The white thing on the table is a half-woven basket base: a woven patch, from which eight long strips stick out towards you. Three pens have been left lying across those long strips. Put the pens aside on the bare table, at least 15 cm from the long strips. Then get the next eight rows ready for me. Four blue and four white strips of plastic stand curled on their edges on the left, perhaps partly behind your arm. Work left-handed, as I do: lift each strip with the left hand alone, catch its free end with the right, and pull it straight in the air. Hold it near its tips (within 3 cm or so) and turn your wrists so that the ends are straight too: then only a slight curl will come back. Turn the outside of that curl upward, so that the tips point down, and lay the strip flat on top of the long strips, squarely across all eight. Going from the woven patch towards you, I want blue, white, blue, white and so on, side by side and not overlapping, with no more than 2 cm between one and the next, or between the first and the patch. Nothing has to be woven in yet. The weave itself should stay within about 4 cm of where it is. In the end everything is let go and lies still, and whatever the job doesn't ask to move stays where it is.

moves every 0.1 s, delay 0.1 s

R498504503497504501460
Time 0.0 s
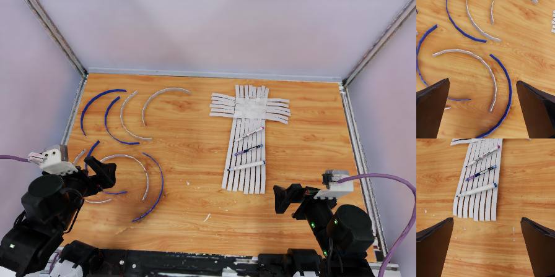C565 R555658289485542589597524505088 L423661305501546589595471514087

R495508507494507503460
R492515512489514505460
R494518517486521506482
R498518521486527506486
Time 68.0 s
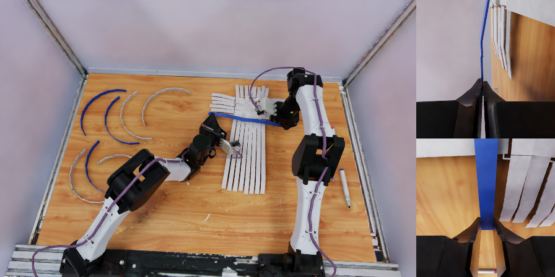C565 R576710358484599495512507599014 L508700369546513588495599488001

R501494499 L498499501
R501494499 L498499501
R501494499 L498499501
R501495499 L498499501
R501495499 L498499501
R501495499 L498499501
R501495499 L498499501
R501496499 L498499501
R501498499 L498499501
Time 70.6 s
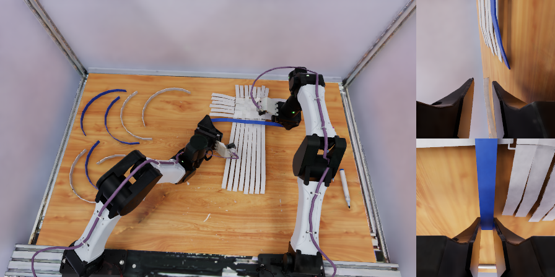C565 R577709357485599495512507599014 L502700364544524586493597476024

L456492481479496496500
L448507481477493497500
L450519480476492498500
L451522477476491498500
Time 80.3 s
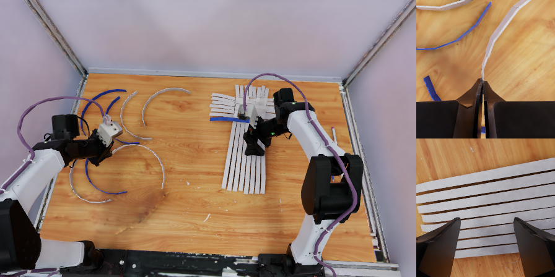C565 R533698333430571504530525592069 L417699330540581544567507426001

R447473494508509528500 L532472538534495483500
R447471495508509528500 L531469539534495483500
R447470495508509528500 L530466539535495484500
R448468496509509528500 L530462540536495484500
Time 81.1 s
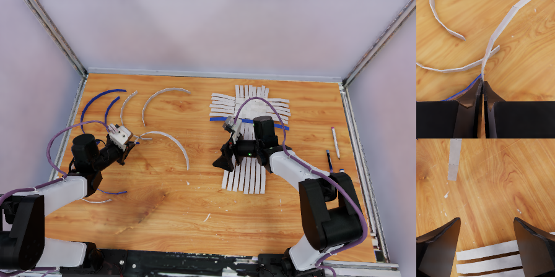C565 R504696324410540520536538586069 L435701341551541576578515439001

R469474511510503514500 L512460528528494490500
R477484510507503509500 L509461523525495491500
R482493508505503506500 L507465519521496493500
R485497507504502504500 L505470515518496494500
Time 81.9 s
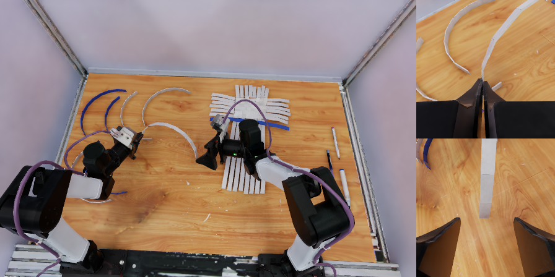C565 R492694326408531523534539586069 L441696348551517585583518447001

R488489510507501504500 L503479508512498496500
R491488511507501504500 L502480506511498496500
R493486510508501504500 L500480506510498497500
R495485509508501504500 L499480505509498498500
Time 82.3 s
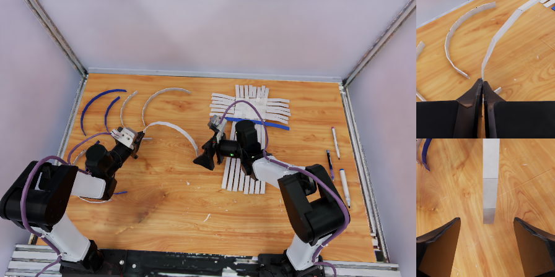C565 R491695327408530523534539585069 L442695349550513586584519448001

R495485508508501503500 L499481504508499498500
R495485508507501503500 L500483504507499498500
R496486507507500503500 L500483503507499498500
R496486507506500503500 L500485503506499499500
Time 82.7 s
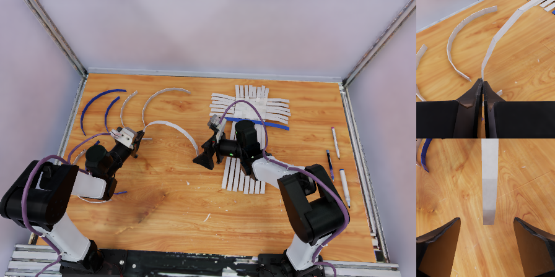C565 R490695327408530524535538586069 L442694349550511586584519449001

R497488506506500503500 L499488502505499499500
R498491504504500502500 L500492501503500500500
R499494502 L500495501
R500497500 L500497500
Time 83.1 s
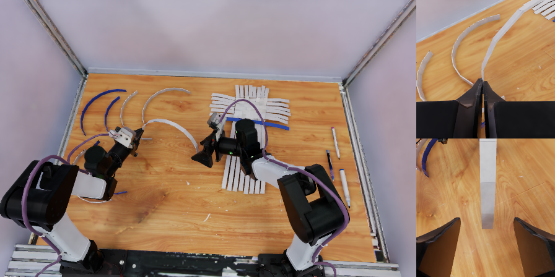C565 R490692329407527526534534588069 L442691350549507587584520450001

R500498499 L500498500
hold
hold
hold
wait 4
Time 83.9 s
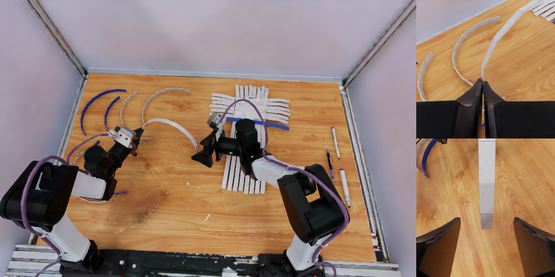C565 R489692329407526526534534588069 L442690350549506587584521451001

hold
L499502500
hold
hold
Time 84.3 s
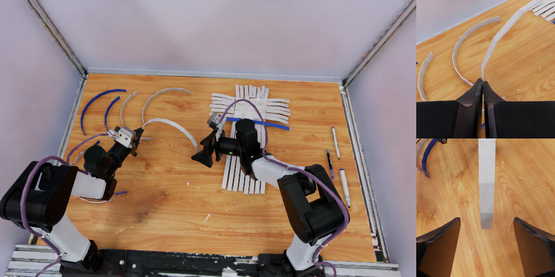C565 R489692329407526526534534588069 L442690350549506587584521450001

hold
hold
hold
hold
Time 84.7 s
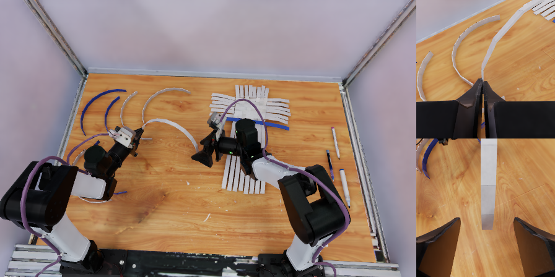C565 R489692329407526526534534588069 L442691350549507587584520450001

R500504499500500500460
R499507498500500500460
R499506498500500500460
R499506498500500500468
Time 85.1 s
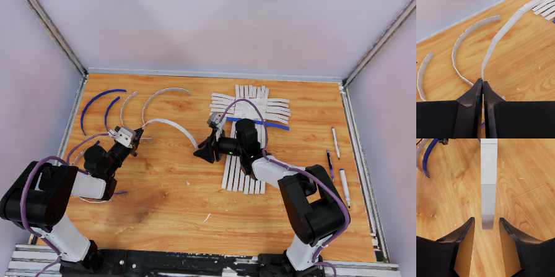C565 R489692329407526525534534588027 L442691350549507587584520450001

R500506499500500500472
R501506500500501500486
R501506500500500500486
R501506499500500500486
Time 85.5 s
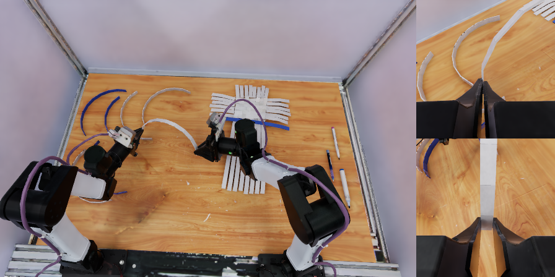C565 R489692329407526526534535588014 L442690350549507587584520450001

R501507499
R501507499
R513508498498498495490 L502501503503500504500
R525508498497495491490 L505501505506501508500
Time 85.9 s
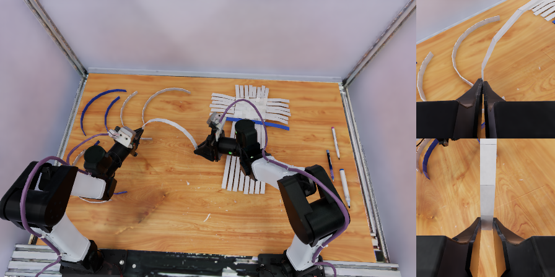C565 R489692329407526526534534588014 L442690350550507587584521450001

R538508497495492485490 L506501508509501513500
R546502499495490481490 L508501510511502516500
R550497500495490479490 L507501512513501519500
R553498497493490477490 L507498514515501521500
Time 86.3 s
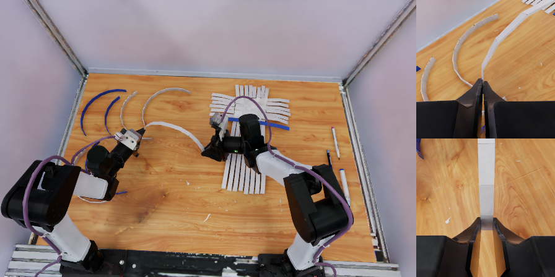C565 R496695329409537519531531590014 L444691350551508586580533449001

R555504491490490475490 L507496514515499522500
R557508487488491473490 L507496514515498522500
R559514485487491471490 L505497514515497523500
R562520482485492469490 L503500514513495524500
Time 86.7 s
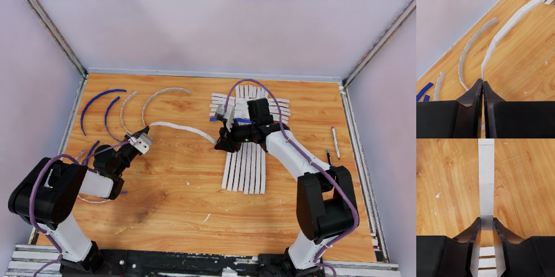C565 R507691332416553511527524593014 L449690351554507584569554452001

R564522481484492467490 L501501513512494524500
R567519482485493466490 L500501513512492525500
R570514484486494466490 L498504513510490525500
R573512484486494465490 L495506514509489526500
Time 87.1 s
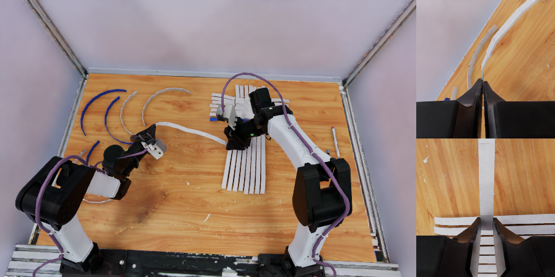C565 R517694332430571501523522595014 L455689352556506583554573458001

R576511484486495464490 L493508515508487527500
R579510484486495462490 L489509515507485527500
R582509483486496461490 L487509515506483528500
R572508480486498467490 L479510515504482521500
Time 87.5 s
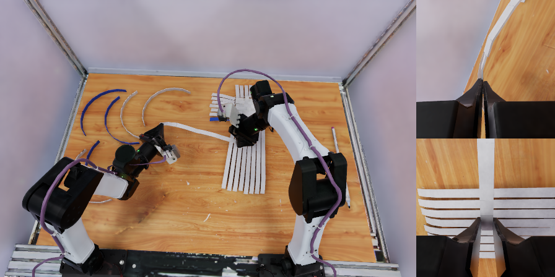C565 R529695335449586495520517597014 L464688351557510582533589467001

R575506480486498466490 L476509517504480522500
R579504480486497464490 L474508517505479523500
R574503480486498467490 L470507518504478519500
R580502479486498464490 L470508518504477521500
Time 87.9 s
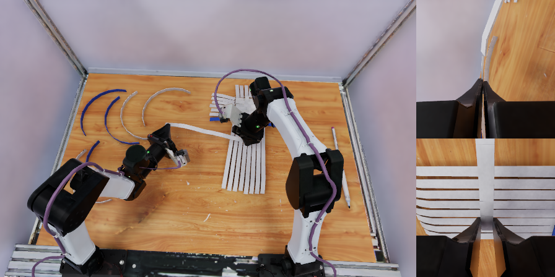C565 R535696336463592493518514597014 L469688351555513582517595473001

R573502477486500468490 L464510517502477516500
R569501477486500471490 L460509518502476512500
R574499478486499468490 L462509517502476515500
R571499478486500469490 L460509518502475513500
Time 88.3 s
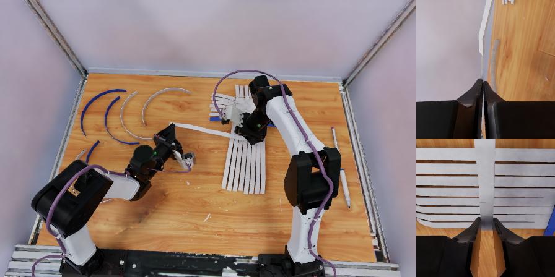C565 R538696337470595492517513598014 L472688351554516582507597477001

R570499477486501470490 L458508518501475511500
R576498478487500467490 L461508517502475515500
R573497478487500468490 L458509517502475513500
R571496478487500469490 L457508518502475511500
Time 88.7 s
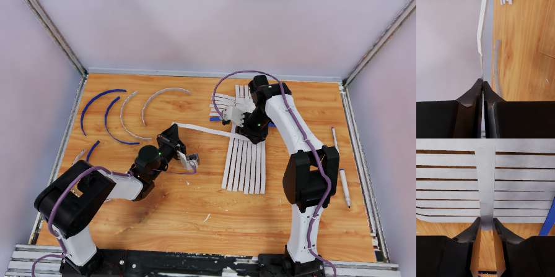C565 R541697338476597492516512598014 L475688350553518583500598479001

R575496480488499466490 L460508517502475515500
R572495479488500468490 L458509517501474513500
R571495479488500469490 L457508517501474511500
R575494481488499466490 L460509517502474515500
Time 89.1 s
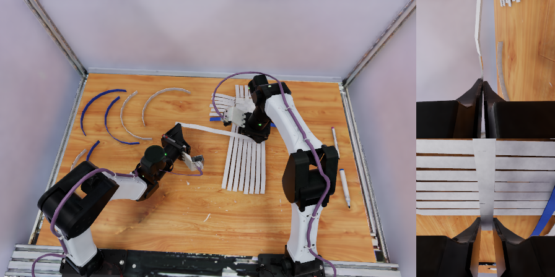C565 R545697338484598492515511598014 L478688350551519584492598483001

R572493481488499467490 L457510517502474514500
R571493480487500468490 L456509517501474512500
R574492482488499465490 L459509515502474516500
R572491481488499467490 L457509516502474514500
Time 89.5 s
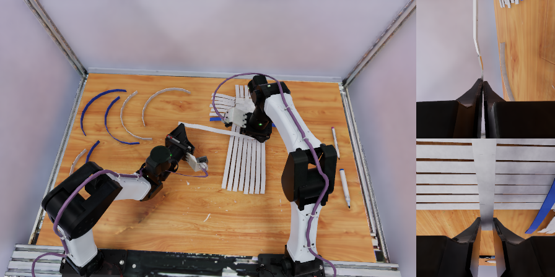C565 R547698339489599492515510598014 L480688350549520585485598485001

R570491480489500468490 L455508516502474512500
R574490483489499465490 L459509515502474516500
R571490482489499467490 L456509516501474514500
R570490482489500468490 L455509516501474512500
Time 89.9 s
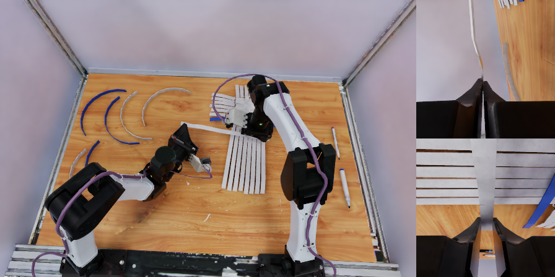C565 R550698340496600492514508599014 L483688350547522585478597488001

R574490482489501471490 L458510518501474509500
R571489482489501473490 L456511518500474508500
R570489482489501473490 L455510518500474507500
R575490482489502475490 L460510518500475506500
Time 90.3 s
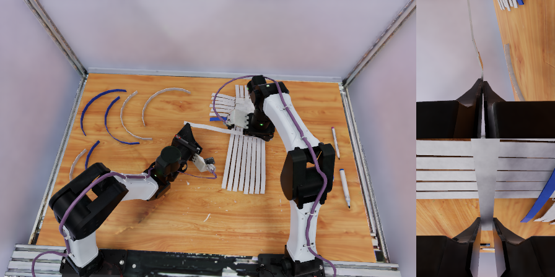C565 R553698340501600493513507599014 L485688350546523586473596489001

R573490482489502476490 L459509518501475506500
R571490481488502476490 L458509518501475505500
R575491481488503476490 L461510518501475505500
R572491480488502476490 L458510518500475505500
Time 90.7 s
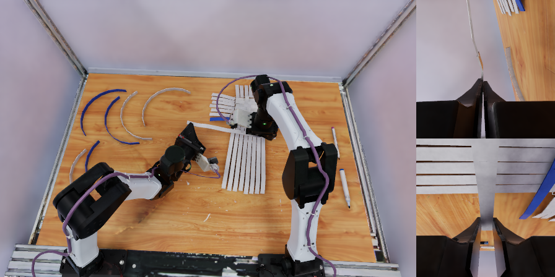C565 R555698341502600494512506599014 L488688351546523586473596489001

R571491480488503476490 L457509518500475505500
R575491481488503476490 L461510519500475505500
R572491480488503477490 L458510519500475505500
R570491480488503477490 L456510518500475505500
